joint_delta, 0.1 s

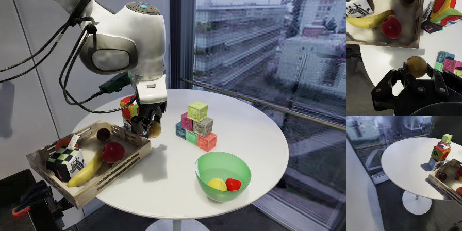R joints 0 2 -10 -140 24 146 47, 507 -59 144, 15 21 -97, 95 24 20, 56. Camera 190 -490 483, 60 64 -48, 72 -69 0

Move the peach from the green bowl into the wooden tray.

R539439542426402532441460
